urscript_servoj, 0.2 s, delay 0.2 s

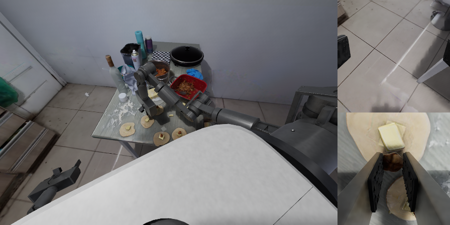R joints 152 -100 -113 -57 17 118 -72, 509 -113 56, -1 0 -100, 98 17 -1, 18. L joints -87 -37 165 -123 44 68 -98, 436 431 -24, 76 0 -65, 0 -100 0, 94. Torso joints 407. Base. Head -27 55. Camera 55 -30 715, 51 -26 -82, -46 -89 0
servoj([2.6500, -1.7501, -1.9676, -1.0016, 0.3041, 2.0599, -1.2539]) # right
rq_move(205) # right
servoj([-1.5199, -0.6467, 2.8862, -2.1397, 0.7611, 1.1897, -1.7093]) # left
rq_move(1) # left
set_torso([0.407])
set_base([0.000, 0.000, 0.0000])
set_head([-0.4779, 0.9574])

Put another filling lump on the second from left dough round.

servoj([2.6500, -1.7741, -1.9756, -0.9658, 0.2945, 2.0219, -1.2420]) # right
rq_move(210) # right
set_base([0.000, 0.000, 0.0005])
